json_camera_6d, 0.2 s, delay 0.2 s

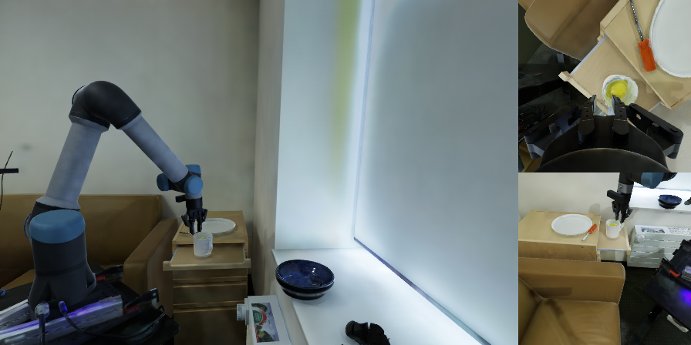R -296 265 1195, 2 99 16, 61 -14 78, 32. Camera 527, 1 -99 -13
{"arm": {"position": [-0.296, 0.265, 1.195], "rotation": [-0.792, -0.086, 0.605, 0.611, -0.140, 0.779], "gripper": 0.032}}

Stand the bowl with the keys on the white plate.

{"arm": {"position": [-0.186, 0.268, 1.137], "rotation": [-0.724, -0.121, 0.679, 0.689, -0.176, 0.703], "gripper": 0.032}}
